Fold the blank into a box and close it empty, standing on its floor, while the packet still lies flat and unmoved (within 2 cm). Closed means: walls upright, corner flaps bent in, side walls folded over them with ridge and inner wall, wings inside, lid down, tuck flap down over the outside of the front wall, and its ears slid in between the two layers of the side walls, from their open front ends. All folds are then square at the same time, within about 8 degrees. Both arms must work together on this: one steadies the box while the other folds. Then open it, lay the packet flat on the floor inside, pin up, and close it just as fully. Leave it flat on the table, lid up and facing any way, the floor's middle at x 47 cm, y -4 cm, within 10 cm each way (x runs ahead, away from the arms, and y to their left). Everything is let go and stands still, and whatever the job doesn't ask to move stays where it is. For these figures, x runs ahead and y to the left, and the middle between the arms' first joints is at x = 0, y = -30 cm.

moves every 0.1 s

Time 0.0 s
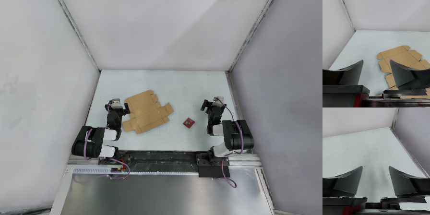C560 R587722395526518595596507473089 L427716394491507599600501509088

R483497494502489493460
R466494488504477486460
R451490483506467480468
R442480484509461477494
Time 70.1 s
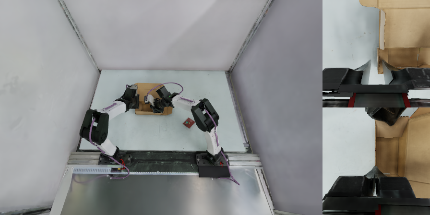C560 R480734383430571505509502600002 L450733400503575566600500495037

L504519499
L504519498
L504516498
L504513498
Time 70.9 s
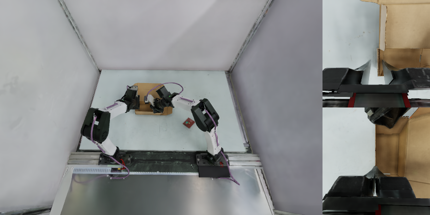C560 R480734383430571505509502600002 L451736400503576565600500496037

L504509497
L502506498
L501503499
hold
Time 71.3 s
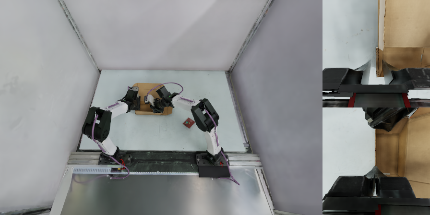C560 R480734383430571505509502600002 L451738400503577564600500496037

hold
hold
L500500500500501500494
L500500500500501500494
L500500500500501500488
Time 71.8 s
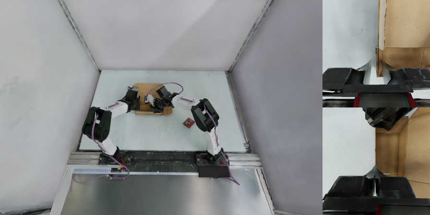C560 R480734383430571505509502600002 L451738399503577564600500496030

L500500500500501500488
L500500500500501500488
L500500500500501500488
L500500500500500500490
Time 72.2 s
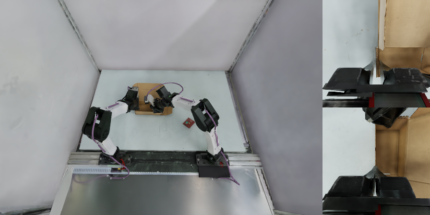C560 R480734383430571505509502600002 L451738399503577564600500496014

L500499500500500500491
L500499500500500500494
L500499500500500500495
L500499500500500500495
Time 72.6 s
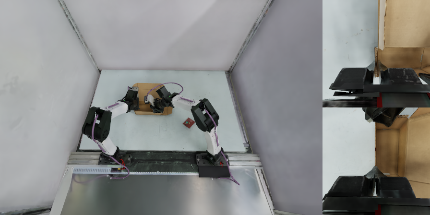C560 R480734383430571505509502600002 L451738399503577564600500496008

L500499500500500500495
L500499500500500500504
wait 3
R500500500500500500526
R500500500500500500526
R499499500501500500522
R493488504503499504500
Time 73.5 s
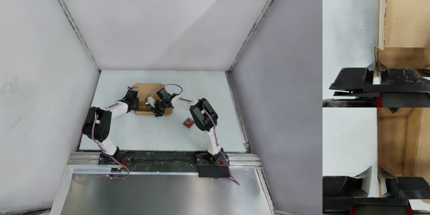C560 R483739381435576502510506599027 L451738399503577564600500496008

R489480508505499507500
R488480508506499507500
R488480508505499507500
R490481506505499506500
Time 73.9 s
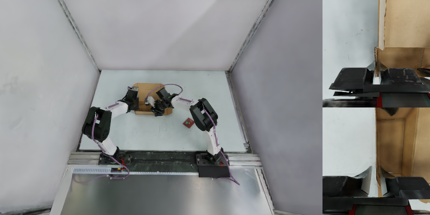C560 R483739382434575504510504599027 L451738399503577564600500496008

R492483504504499505500
R494484503503499504500
R495488501502499503500
R497493500
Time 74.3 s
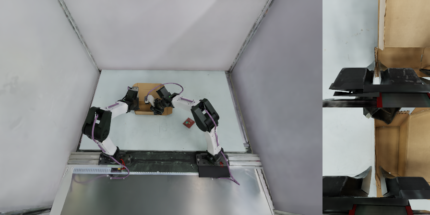C560 R481735383431572506510501600027 L451738399503577564600500496008

R498499499
hold
hold
R506490499
R514480499
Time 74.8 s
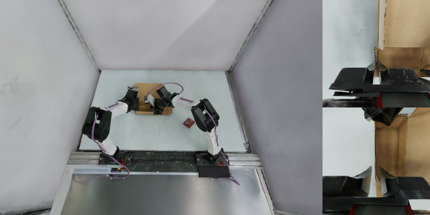C560 R481734383430571506509501600027 L451738399503577564600500496008

R521470498
R526463498
R536469510494515502528
R545480519488530503528
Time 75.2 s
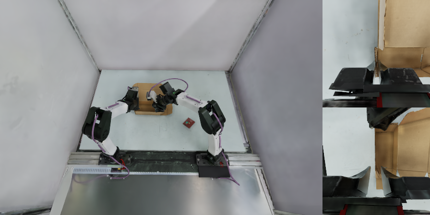C560 R486721385428569510513500599044 L451738399503577564600500496008

R553492525482543504520
R555501526479550505500
R553502528479553505500
R552500531480555505500
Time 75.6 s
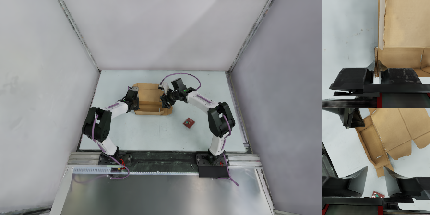C560 R501716393432567529552518583055 L451738399503577564600500496008

R535503536485552515500
R520510540490550525500
R506517543495548532500
R498514548500547536500
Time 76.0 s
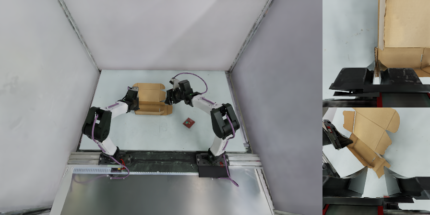C560 R508718400436561547575536555055 L451738399503577564600500496008

R495506556504547539500
R496505559506548540500
R500508546504537530500
R504506530503525520500
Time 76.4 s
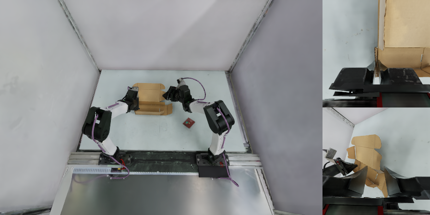C560 R506720414444538574574562524055 L451738399503577564600500496008

R506501517503515511500
R507502511502510506500
R508511506500508502500
R509516504498507500500
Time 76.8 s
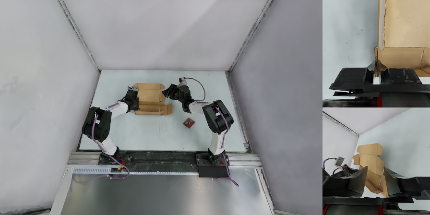C560 R506716417447530579570568522055 L451738399503577564600500496008

R508518502497505499500
R506517501497503498500
R504512500498502498500
R502505500
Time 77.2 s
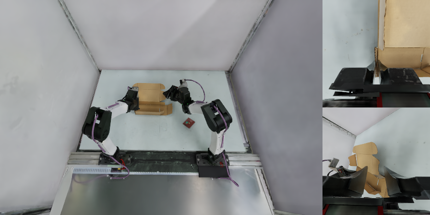C560 R508720417450532580572568517055 L451738399503577564600500496008

hold
hold
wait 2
R493502501501499500500
R488504503502499500500
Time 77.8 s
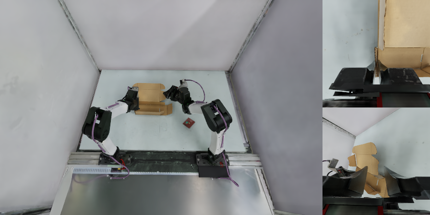C560 R508721417451532581572567517055 L451738399503577564600500496008

R488504504
R486501504
R486492506503500501500
R485486507504501501500
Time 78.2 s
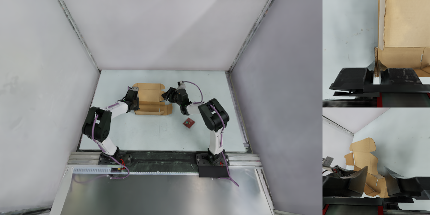C560 R505725416451534580573566516055 L451738399503577564600500496008

R488486507504501501500
R489488507503501501500
R490491507
R489491507
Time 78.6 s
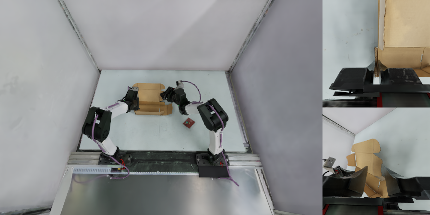C560 R502723417451532581573566518055 L451738399503577564600500496008

R487492506
R490493505
R493494505
R496495505
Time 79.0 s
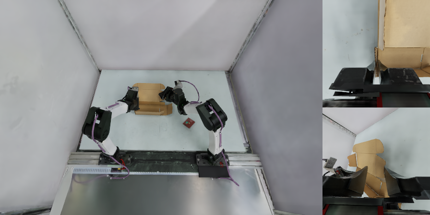C560 R500722417451532581573566518055 L451738399503577564600500496008

R497495505
R497495505
R496494505
R497495504
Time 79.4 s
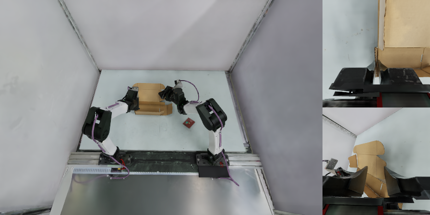C560 R500721418451531582572566519055 L451738399503577564600500496008

R498498501
R499502499
R500503499
hold
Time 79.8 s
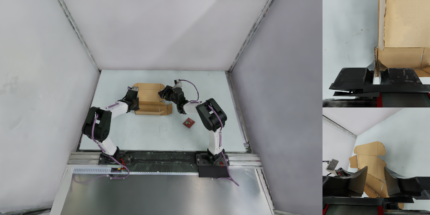C560 R499721418451531581572566518055 L451738399503577564600500496008

hold
hold
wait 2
R500499500501500500494
R500499500501500501494
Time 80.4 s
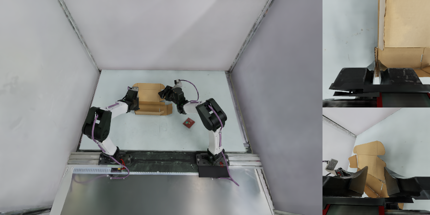C560 R499721418451531581573566518054 L451738399503577564600500496008

R500499500501500500488
R500499500501500500488
R500499500501500501488
R500499500501500501488
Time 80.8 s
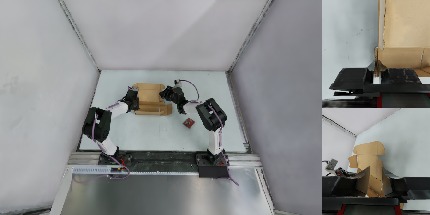C560 R499721418451531581573566518036 L451738399503577564600500496008

R500499500501500501488
R500500500500500500488
R500501499500500500488
R501502499499500500488
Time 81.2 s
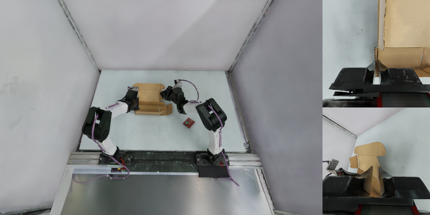C560 R499721419451530582572567519019 L451738399503577564600500496008

R501502499499500500489
R501502499499500500491
R501502499499500500493
R501502499499500500495
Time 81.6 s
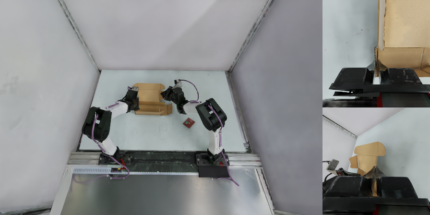C560 R499721419451530582572567518003 L451738399503577564600500496008

R501502499
R500502499
R500502499
R500502499
R500502499
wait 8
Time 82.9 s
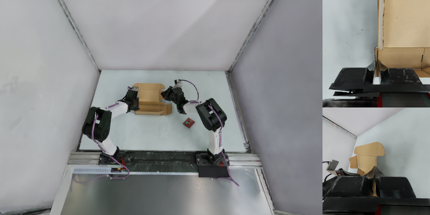C560 R499721419451530582572567518002 L451738399502577564600500496008

R498499498499504488500
R495496497499509477500
R491492497499513467500
R490491495499514459500
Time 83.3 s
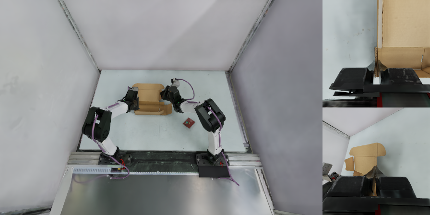C560 R497721419465539585584554510002 L450738399501577564600502497008

R493492493498515456500 L502500501
R494493493497516456500 L503500501
R496500494497517456500 L503500501
R498504494497517456500 L503500501
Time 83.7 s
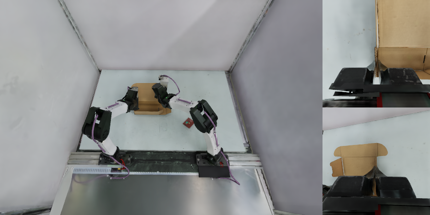C560 R493718419495548587599517497002 L450738399500577564600502497008

R502503493498513468500 L504500501
R505500492498508480500 L504500501
R507496492499504490500 L504500501
R505496493499502494500 L503500501
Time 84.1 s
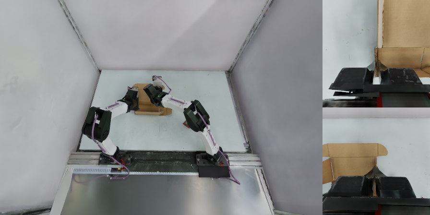C560 R493719419511549586599497489002 L451738399503577563600500496008

R502496495500501496500
R500496495500501497500
R499496496
R499496498 L498500501
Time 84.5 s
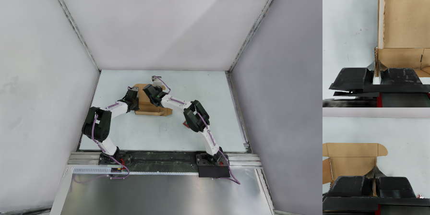C560 R494719418513549586599495488002 L452738399504577563600499495008

R498497499 L497500501
R497498500 L497500501
R497498500 L497500501
R497499500 L497500501
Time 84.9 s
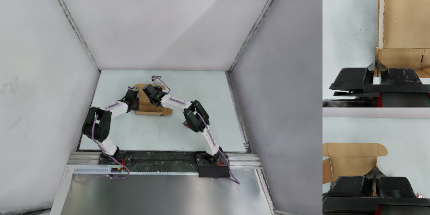C560 R494718417514549586599494487002 L452738399504577563600499495008

R497499500 L497500501
R497500500 L497500501
R497499501 L497500501
R498500501 L498500501
R498500501 L498500501
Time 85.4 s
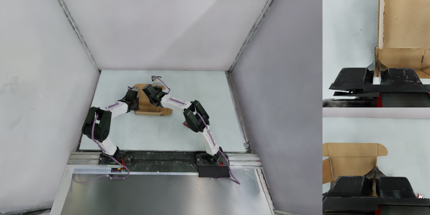C560 R494718417514549586599494487002 L452738399503577564600500495008

hold
hold
hold
R500500500500499500530
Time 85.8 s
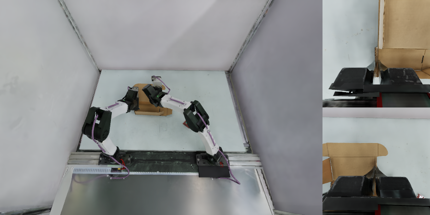C560 R493718417514549586599494488005 L451738399503577564600500496008

R500500500500499500530
R501500501500500500522
R505499503 L501503497
R508499505 L501503496498502501500
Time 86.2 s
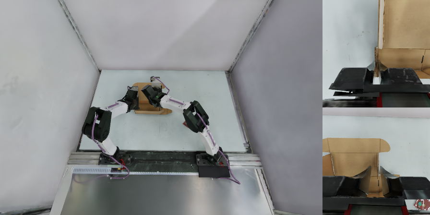C560 R491718416511549586599495490031 L451737401502576565600500497008

R507499504 L501503496498502501500
R506499503 L501503496
R505499502 L501503496
R505499502 L501503496
R504499502 L501503496
R504499502 L500503496
R503499501 L500503497
R502499500 L500502498
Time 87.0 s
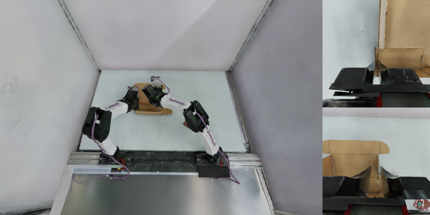C560 R492718417512549586599495489031 L451738400502576565600500497008

L500502498
L500502498
L500501499
L500501499
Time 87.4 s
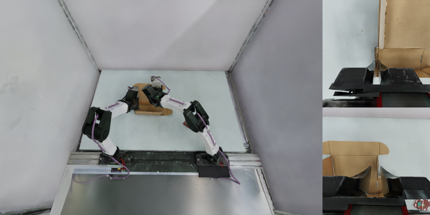C560 R492718417513549586599495489031 L451738400502576564600500496008

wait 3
R499491496
R499482492
R499472488
R499463487
R515458506502494517524
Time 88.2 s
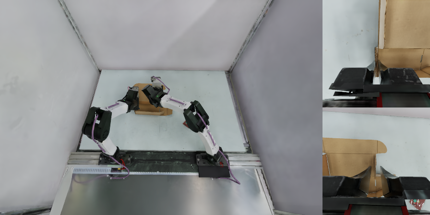C560 R494719416515551585599490488031 L452738400502577564600500496008

R531455524504488535524
R545458539504482550517
R549457557506480558500
R518473549509478553509
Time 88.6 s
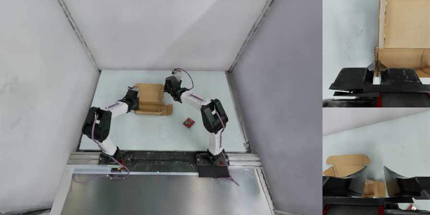C560 R518712428493551586596528491056 L452738400502577564600500496008

R482493527509475545509
R456508508508474537507
R451515505507474534500
R467511505505482525500
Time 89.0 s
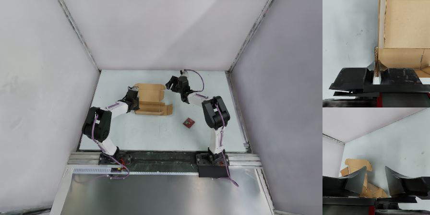C560 R514718433464540584582557507064 L452738400502577564600500496008

R479501503504487517500
R486487501505492512500
R486481500506493509500
R488486498504494506500
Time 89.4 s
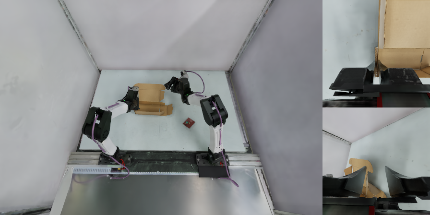C560 R511718435457534583576564512064 L452738400502577564600500496008

R490491497502494505500
R492495497501496503500
R494497497500497502500
R497499499
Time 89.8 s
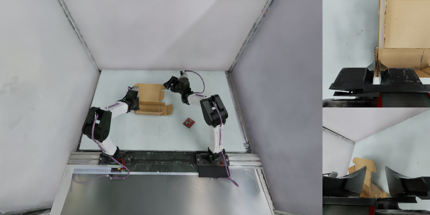C560 R509716434453532582573567516064 L452738400502577564600500496008

hold
hold
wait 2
R496506503497500500500
R492511505495500500500
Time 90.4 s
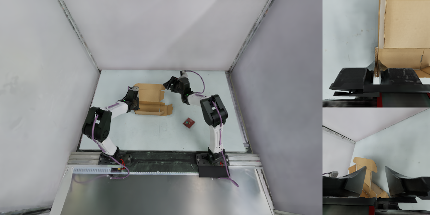C560 R509716434452532582572567516064 L452738400502577564600500496008

R492511505495500500500
R489509505495500500500
R487506502496500499500
R485501502
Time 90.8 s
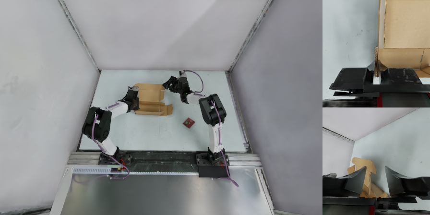C560 R507719435452535580572568514064 L452738400502577564600500496008

R487501501
R489502502
R491504503
R490503504
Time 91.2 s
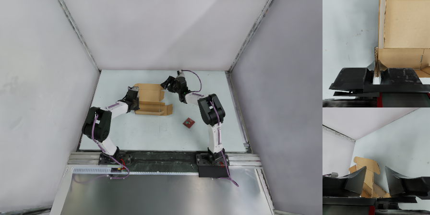C560 R504718435451535580572568515064 L452738400502577564600500496008

R489502504
R491502503
R494502503
R498503504
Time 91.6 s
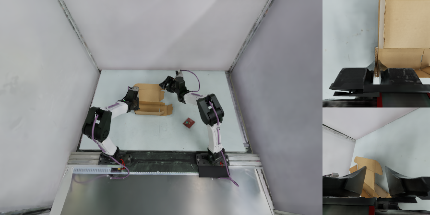C560 R502718434450535579571568515064 L452738400502577564600500496008

R499503504
R498503504
R498503503
R498502501
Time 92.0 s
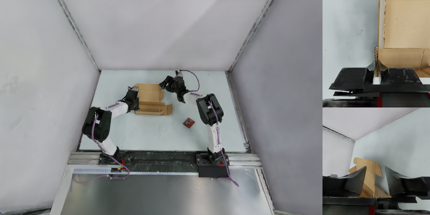C560 R501719435452536580572568513064 L452738400502577564600500496008

hold
hold
hold
hold
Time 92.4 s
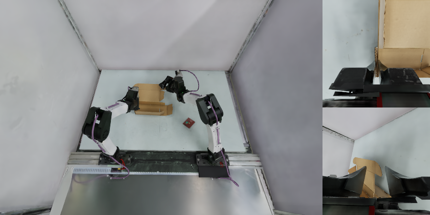C560 R501719435452536580573568513064 L452738400502577564600500496008

R498498499499500501463
R496498498498500501463
R496498498498500501474
R496499498
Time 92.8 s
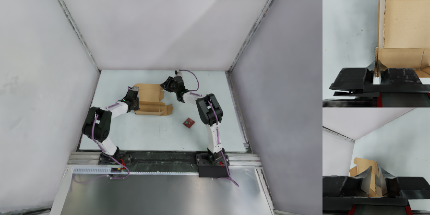C560 R500719435452537580572568512027 L451738400502577564600500496008

R498500499
hold
hold
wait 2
R500500500500499500494
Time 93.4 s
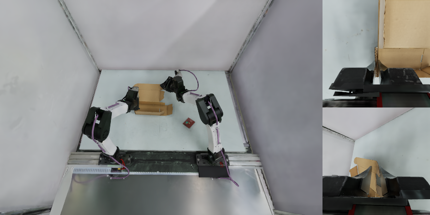C560 R500719435452537579572568511027 L451738400502577564600500496008

R500500500500499500494
R500500500500499500488
R500500499500500500488
R500500500500500500490
